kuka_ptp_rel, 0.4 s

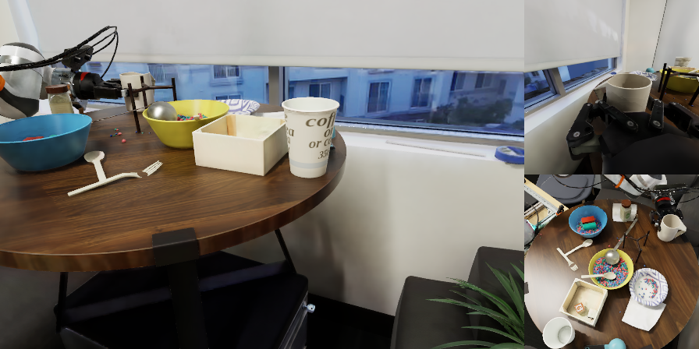R joints 61 63 -8 -62 -74 89 -54, 616 440 57, 73 -67 -11, -68 -73 0, 80. Camera 153 -481 245, 64 64 -42, 70 -72 -2

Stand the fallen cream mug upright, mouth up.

PTP_REL {A1 -0.14, A2 -0.10, A3 0.32, A4 -0.05, A5 -0.22, A6 -0.16, A7 0.00}
GRIP(39.1)
